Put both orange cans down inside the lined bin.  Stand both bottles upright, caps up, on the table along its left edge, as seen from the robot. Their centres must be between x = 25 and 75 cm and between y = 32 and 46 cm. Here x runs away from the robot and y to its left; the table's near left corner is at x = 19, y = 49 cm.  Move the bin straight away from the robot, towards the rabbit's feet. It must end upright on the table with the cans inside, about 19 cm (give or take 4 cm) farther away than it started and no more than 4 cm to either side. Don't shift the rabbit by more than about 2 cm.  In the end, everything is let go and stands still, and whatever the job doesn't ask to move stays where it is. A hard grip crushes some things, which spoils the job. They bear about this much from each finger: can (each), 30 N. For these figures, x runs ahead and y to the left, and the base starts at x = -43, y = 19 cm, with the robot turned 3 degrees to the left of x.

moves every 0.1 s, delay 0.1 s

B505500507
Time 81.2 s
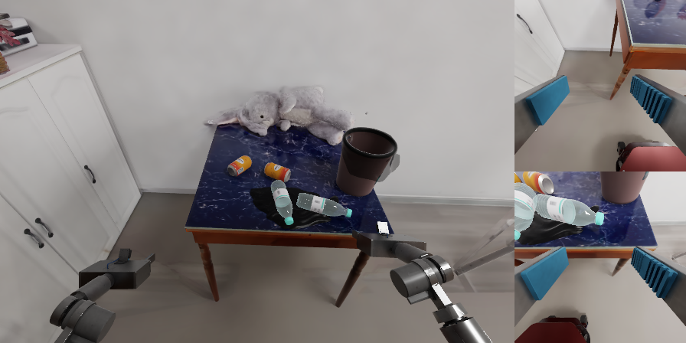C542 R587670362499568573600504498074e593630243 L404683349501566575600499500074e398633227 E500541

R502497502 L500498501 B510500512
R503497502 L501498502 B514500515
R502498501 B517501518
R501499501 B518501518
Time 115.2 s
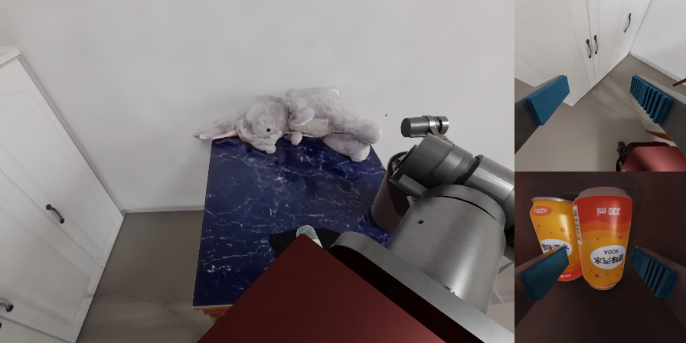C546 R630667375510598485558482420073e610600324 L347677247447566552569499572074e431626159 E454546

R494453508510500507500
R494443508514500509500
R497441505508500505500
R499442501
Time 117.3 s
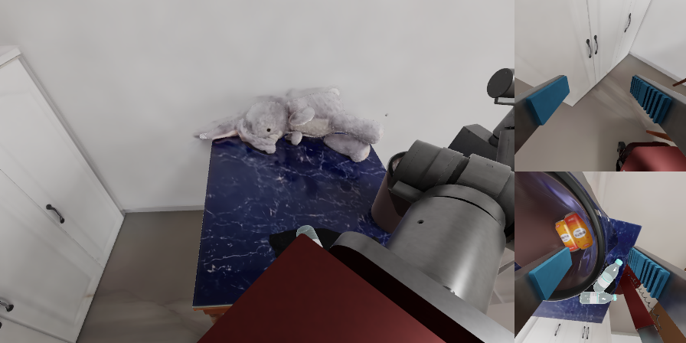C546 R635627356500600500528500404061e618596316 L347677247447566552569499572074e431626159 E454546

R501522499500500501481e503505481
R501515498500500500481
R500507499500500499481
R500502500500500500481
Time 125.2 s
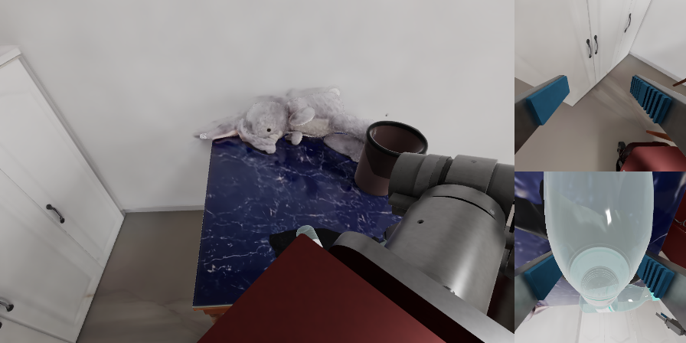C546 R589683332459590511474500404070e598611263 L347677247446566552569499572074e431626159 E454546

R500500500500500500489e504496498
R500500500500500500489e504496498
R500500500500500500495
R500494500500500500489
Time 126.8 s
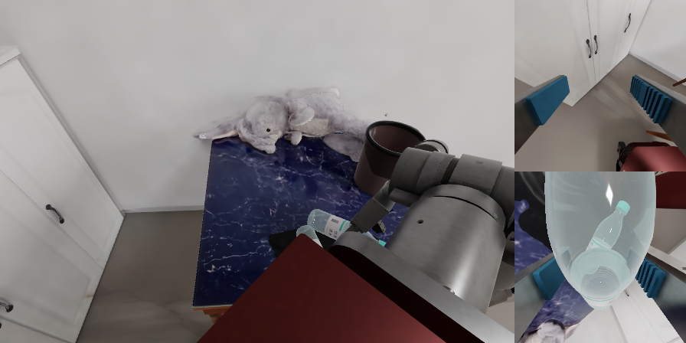C546 R561651336463592486434463435062e609610294 L347677247446566552569499572074e431626159 E454546

R463493507478520499500
R462494507478520499500
R462495507478520499500
R461495506478520499500
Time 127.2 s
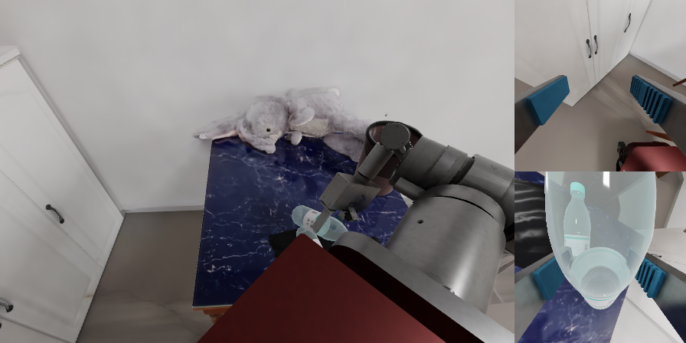C546 R545648339457585468418449475062e600613312 L347677247446566552569499572074e431626159 E454546

R461496506478520499500
R462497506478521499500
R462497506478521499500
R461498506477521499500
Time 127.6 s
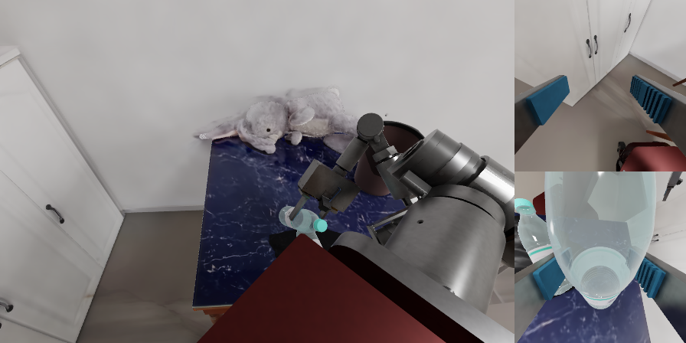C546 R529647343447574457415451520062e589616321 L347677247446566552569499572074e431626159 E454546

R461499506477521498500
R461500507478521498500
R462501507478521499500
R459501507477521499500
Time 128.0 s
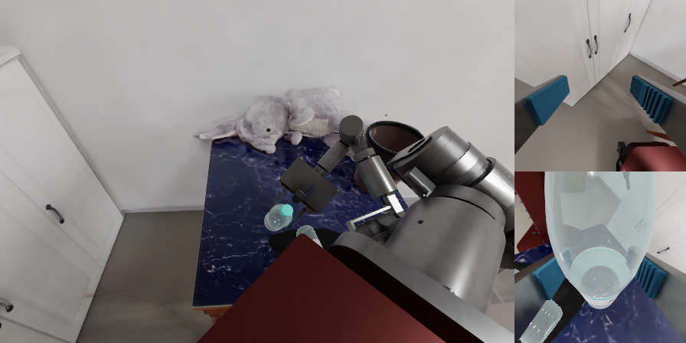C546 R514646346436562454425466557062e579618323 L347677247446566552569499572074e431626159 E454546

R456502508477521499500
R449503510481519499500
R443504511483516499500
R451509508490509499500
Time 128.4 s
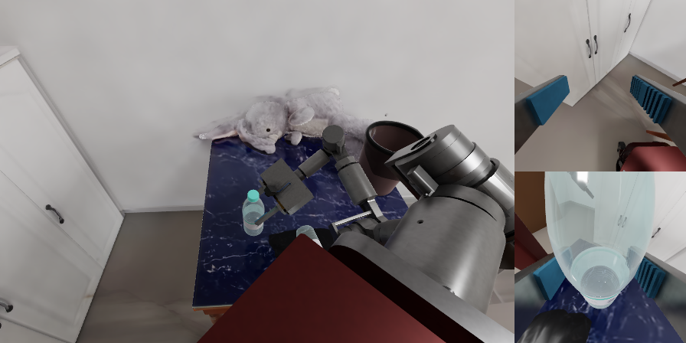C546 R491647351422547459451494587062e567621322 L347677247446566552569499572074e431626159 E454546

R462514506496504500500
R478522504
R491528501
R497525500
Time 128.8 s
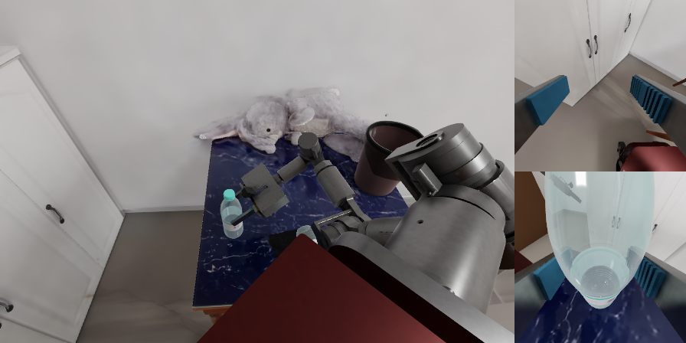C546 R478654353419545461456499590062e558621323 L347677246446566552569499572074e431626159 E454546

R500520499
R500513499
R500508499
R501507500
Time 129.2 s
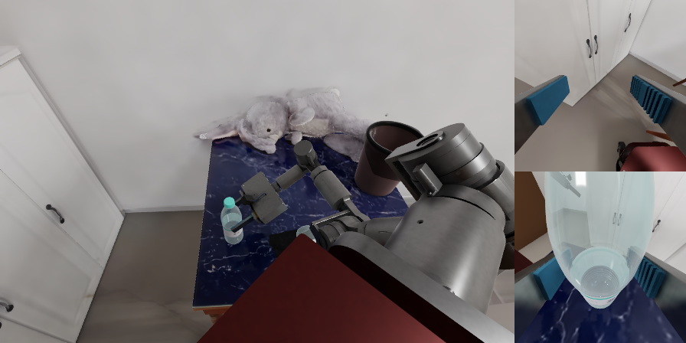C546 R477661353420545461456500590062e557621323 L347677247446566552569499572074e431626159 E454546

R501507499
R500505499
R500503500
hold
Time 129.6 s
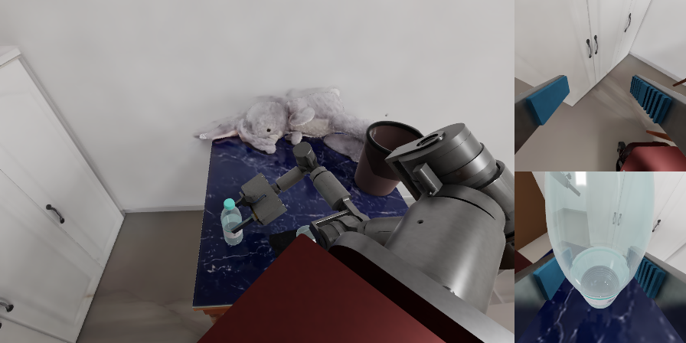C546 R477663353420545461456500590062e557621323 L347677247446566552569499572074e431626159 E454546

hold
hold
hold
hold
hold
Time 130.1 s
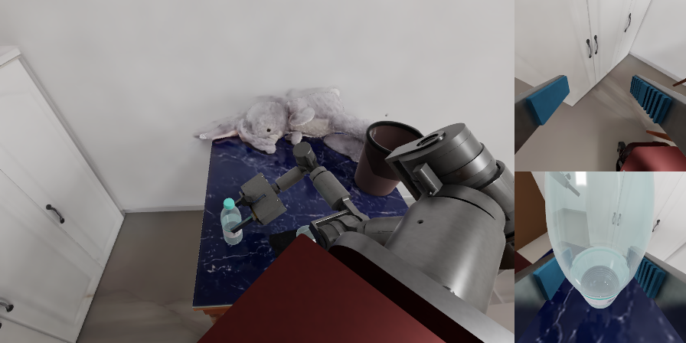C546 R477663353419544461456500590062e557621323 L347677247446566552569499572074e431626159 E454546

hold
R501500500500500499514
R501499500500500500512
hold
hold
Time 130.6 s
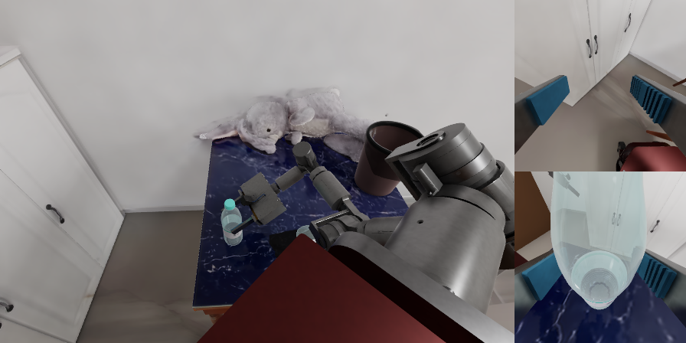C546 R477662354419544461457499590073e557621323 L347677247446566552569499572074e431626159 E454546

R505498502
R509495504
R520489510
R530484514
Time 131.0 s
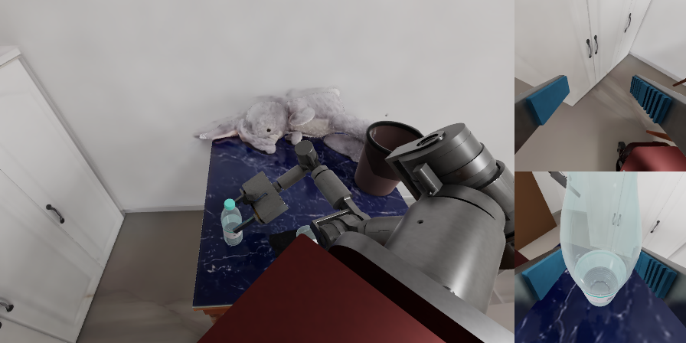C546 R479661354419544461456499590073e559620324 L347677246446566552569499572074e431626159 E454546

R543480518
R552478519
R559485514506496496500
R563492508513491494500
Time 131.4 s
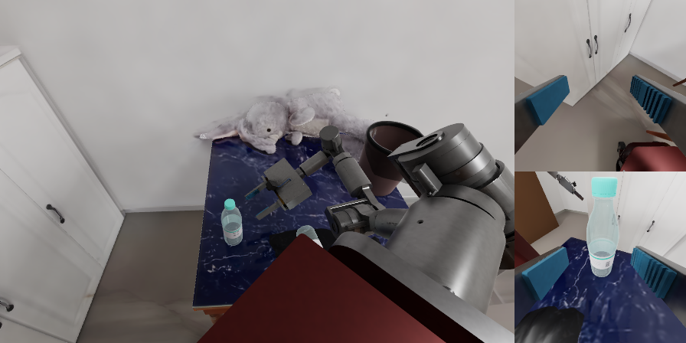C546 R499653362420546460455498589073e569617329 L347677247446566552569499572074e431626159 E454546

R556498504519487491500
R547502501523484488500
R543502500524483488500
R540502499523482488500
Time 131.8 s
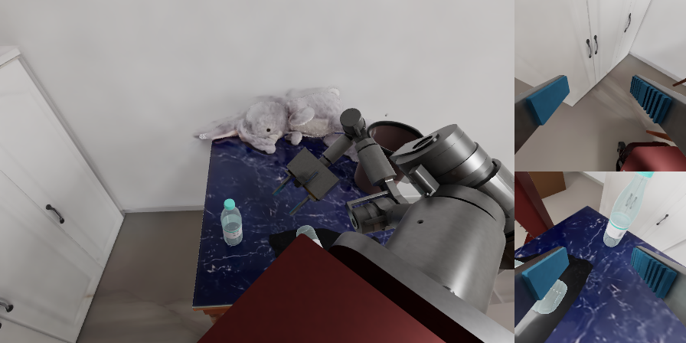C546 R522652364436568463436480574073e581614331 L347677247446566552569499572074e431626159 E454546

R538503496523482488500
R538504493524483488500
R536506485524483488500
R533508479524483488500
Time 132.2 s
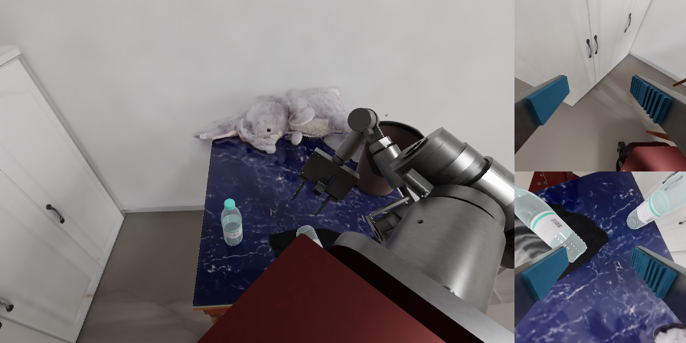C546 R537653362456586475417472549073e590612327 L347677247446566552569499572074e431626159 E454546

R526509474524483488500
R520510469523483488500
R514511466523482488500
R510511465523483489500
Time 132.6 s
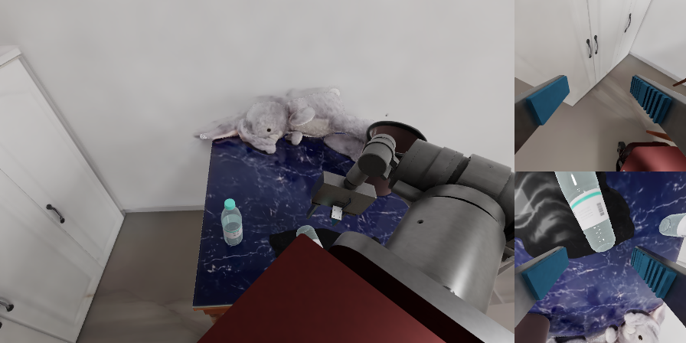C546 R549657351478597506403478509073e604610304 L347677247446566552569499572074e431626159 E454546

R506511460523484489500e519457412
R503509455523484488500 L500497499
R499508453517487491500e503459421
R496510455511491494500e496465434 L500505500
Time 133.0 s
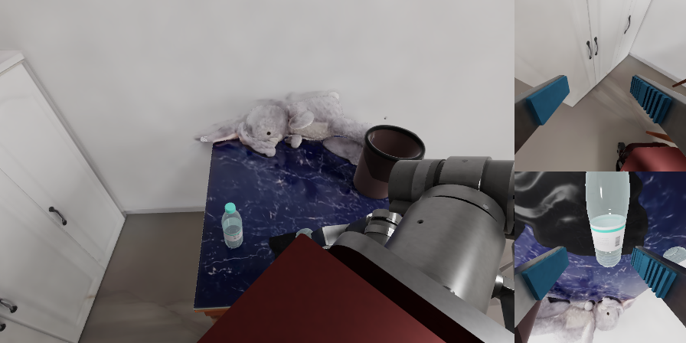C546 R552669338489593535402495481073e613604276 L348683250446566553569499572074e433629163 E454546

R498507470505496497500 L500506500
R498504482 L500504500
R499501493 L500502500
hold
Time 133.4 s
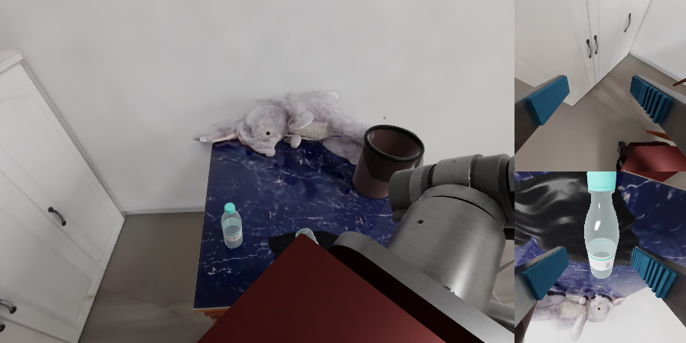C546 R551672327490591541403501475073e612596260 L348684250447567552569499572074e433629163 E454546

hold
hold
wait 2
R500504501
R500508502
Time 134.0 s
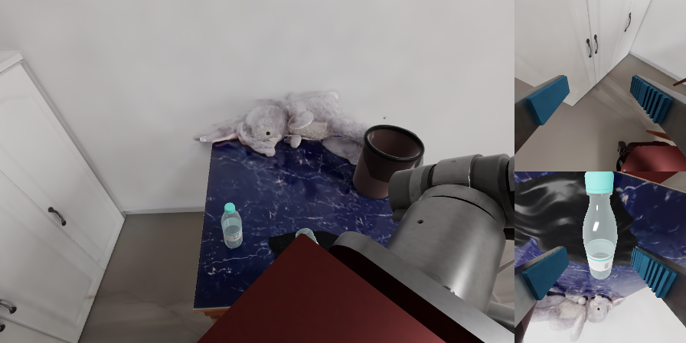C546 R551673326490591541403501475073e611596260 L348685250447567552569499572074e433629163 E454546

R499517507
R497526510500499501500
R496527512
R497525513
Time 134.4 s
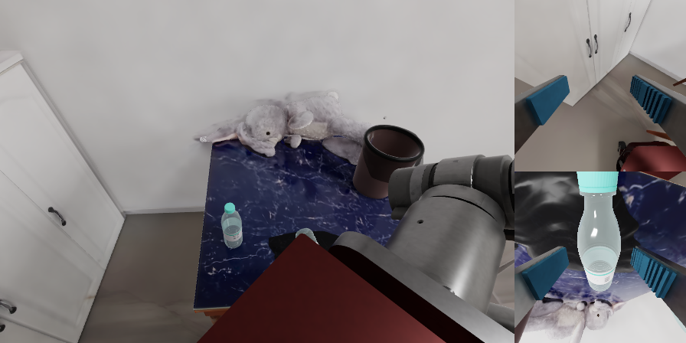C546 R550682328489591540403500475073e611599262 L348685250447567552569499572074e433629163 E454546

R497516509e491511503
R498509505e492506498
R499507503
R499506504
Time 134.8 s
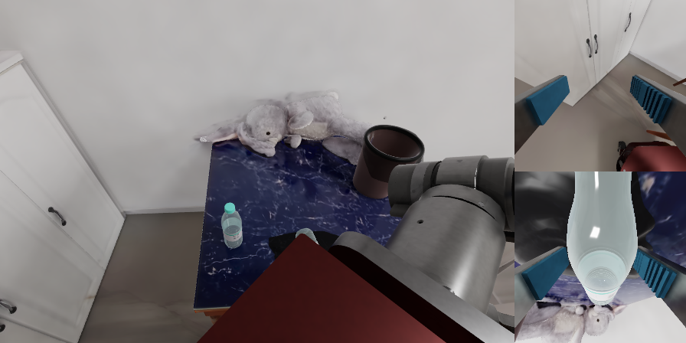C546 R550689332489591541403500474073e608603265 L348685250447567552569499572074e433629163 E454546

R499503503
hold
hold
hold
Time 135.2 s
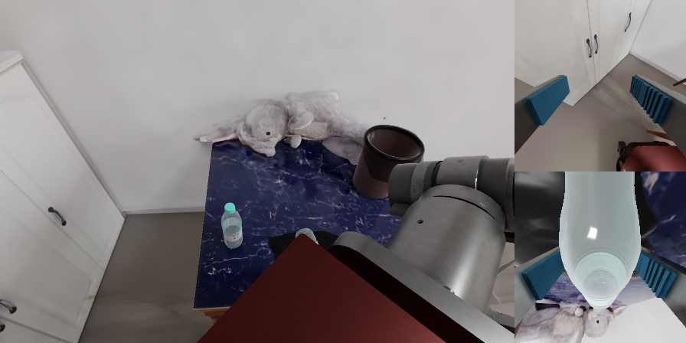C546 R549690333489591540403500474073e608604265 L348685250447567552569499572074e433629163 E454546

R500500500500500500495
R500500500500500499495
R500500500500500500489
R500500500500500500489
R500500500500500500489
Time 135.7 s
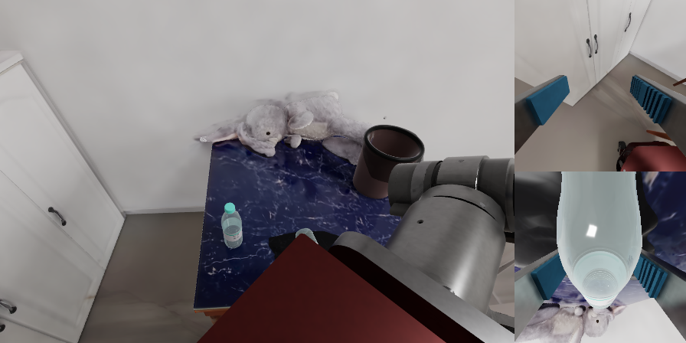C546 R549690333489591541403500474064e607604265 L348685250447567552569499572074e433629163 E454546

R500500500500500500495
R500493500500500500489
R500487500500500500495
R499476501500500500489
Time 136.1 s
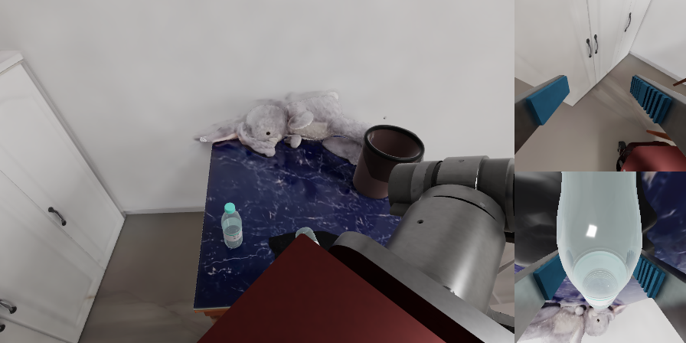C546 R549689334489591541403500475062e607604266 L348685250447567552569499572074e433629163 E454546

R498465501500500500495
R491457508498502502495
R485451514496505504495e474526510
R476458521491512510505e456531521
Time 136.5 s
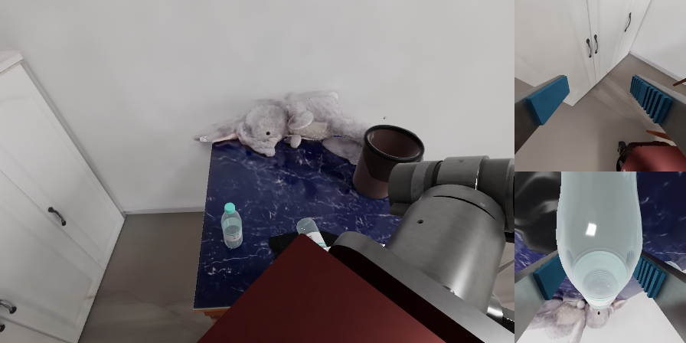C546 R547673335489592539403498477062e605606268 L348685250447567552569499572074e433628163 E454546

R469468526487519515500
R468476526486520517500 L500498500
R471484524485520518500
R472489523485521518500 L501504500
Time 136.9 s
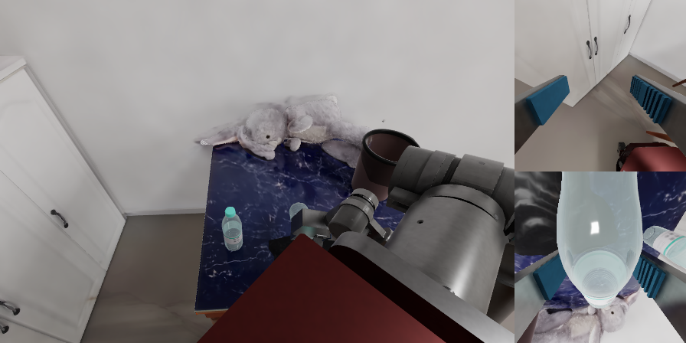C546 R535669345477594525403475507062e586626280 L347691251447566553570499571074e432633164 E454546

R473490523485521517500e455514532 L500505499
R473491523485520517500e456510529 L500505499
R472492523485521518500 L500503500
R473493524485521517500
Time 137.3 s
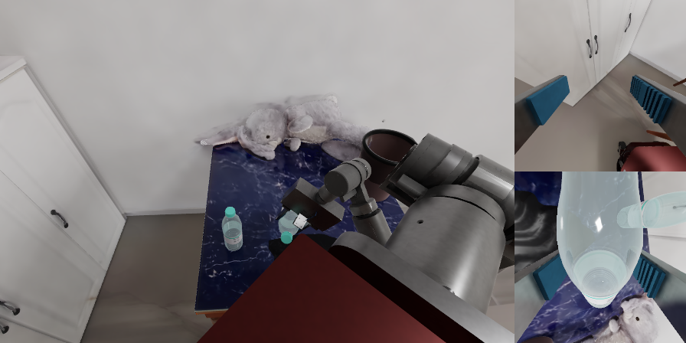C546 R524666355459590514421458545062e568632293 L347693251447566553570499571074e432633164 E454546

R473494524485520517500
R473495524485521518500
R473495524485521518500
R473495523485520517500
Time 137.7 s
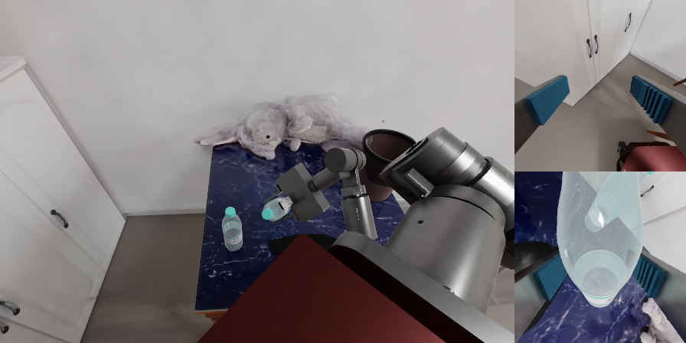C546 R512664365440580510453455576062e556633301 L347693251447566553570499571074e432633164 E454546

R473496523485520517500
R473498524485521517500
R473498524484521517500
R472499524484521517500
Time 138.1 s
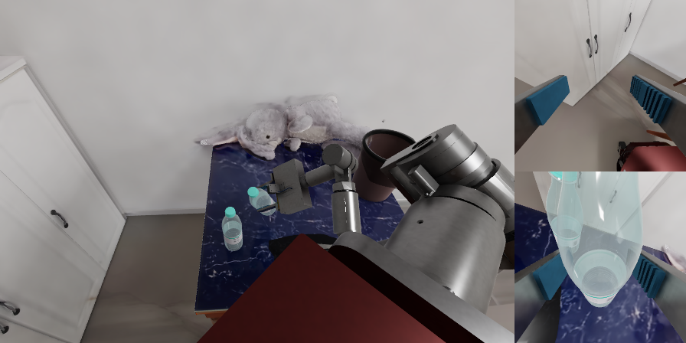C546 R501663375425565515492469595062e546631304 L347693251447567553570499571074e432633164 E454546

R472500526485521517500
R466502531486519516500
R460502536487517515500
R465507531492511509500
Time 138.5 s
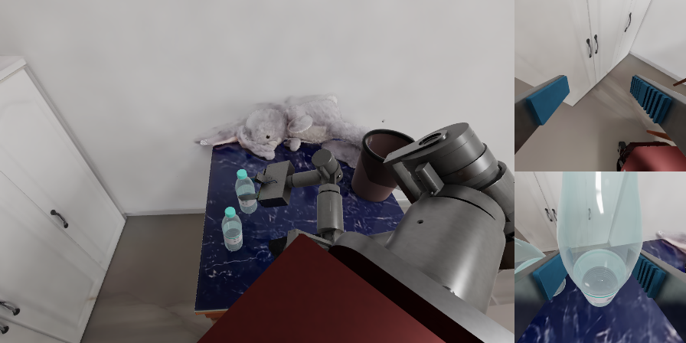C546 R487664388417549526527493596062e537629306 L347693251447567553570499571074e432633164 E454546

R472512525497505504500
R485521514e508500510
R495527506e515504506
R499524502
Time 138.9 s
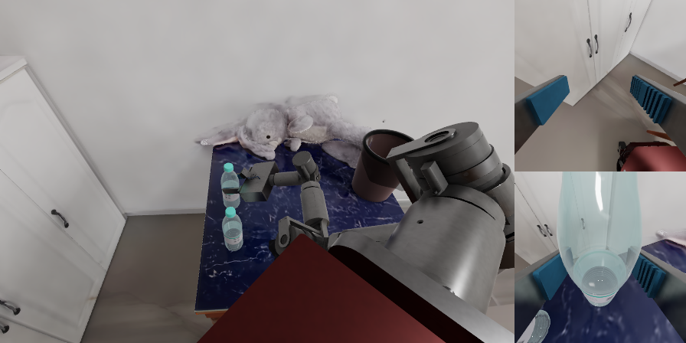C546 R476668397415544530533500594062e533627311 L347693251447567553570499571074e432633164 E454546

R500517501
R501510501
R501506500
R500505500e509502500
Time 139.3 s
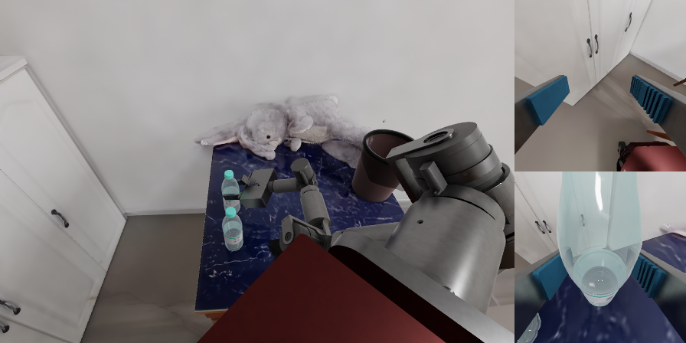C546 R476677397415544530533500594062e536627312 L347693251447567553570499571074e432633164 E454546

R500505500e510503500
R500503500
hold
hold
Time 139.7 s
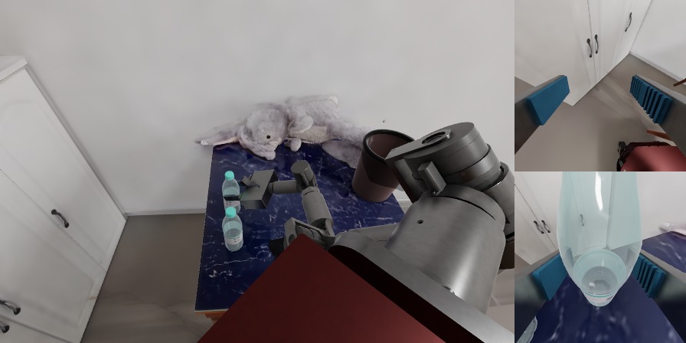C546 R476679397415544530534501594062e539628312 L347693251447567553570499571074e432633164 E454546

hold
R501500500500500500514
R501499500500500500512
hold
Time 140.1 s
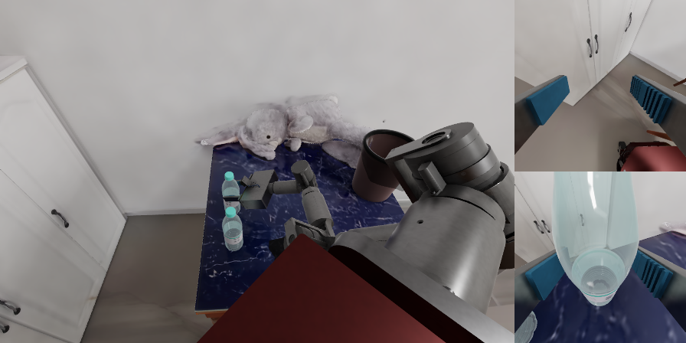C546 R476679397416544530534501594072e539628312 L347693251447567553570499571074e432633164 E454546

hold
R504498499
R508496497
R517490494
